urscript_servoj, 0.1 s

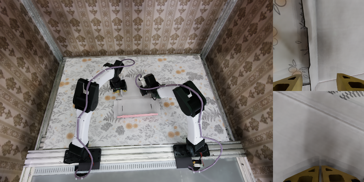R joints 30 119 64 7 0 0, 436 -55 15, 58 33 -74, 49 -87 0, 0. L joints -23 130 104 -59 12 -26, 405 92 33, -2 -22 -98, 3 -98 22, 32. Camera -146 25 935, 52 -3 -86, -5 -100 1
servoj([0.5229, 2.0689, 1.1256, 0.1152, 0.0009, -0.0034]) # right
rq_move(255) # right
servoj([-0.4101, 2.2747, 1.8180, -1.0273, 0.2060, -0.4456]) # left
rq_move(166) # left

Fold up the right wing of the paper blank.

servoj([0.5215, 2.1000, 1.1211, 0.0630, -0.0010, -0.0037]) # right
servoj([-0.4146, 2.2790, 1.8081, -1.0046, 0.2030, -0.4505]) # left
